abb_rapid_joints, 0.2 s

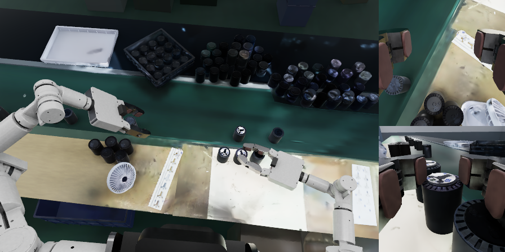R joints 112 -52 -97 -64 -58 -77 90, 544 -241 100, 40 91 -9, 92 -40 -4, 54. L joints -151 -46 142 -110 -81 78 10, 571 234 263, 24 -52 -82, -93 -38 -3, 101. Camera 19 -8 1278, 48 3 -88, 8 -100 1
T_ROB_R: MoveAbsJ [112.5,-52.0,-96.6,-64.3,-57.6,-77.0,89.8], vmax, fine, tool0;
T_ROB_R: g_MoveTo 54.4;
T_ROB_L: MoveAbsJ [-150.8,-46.4,141.9,-110.3,-80.8,77.8,9.7], vmax, fine, tool0;
T_ROB_L: g_MoveTo 101.4;

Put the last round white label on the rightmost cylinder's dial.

T_ROB_R: MoveAbsJ [111.1,-51.3,-96.4,-71.6,-58.3,-73.8,95.1], vmax, fine, tool0;
T_ROB_R: g_MoveTo 59.6;
T_ROB_L: g_MoveTo 101.7;
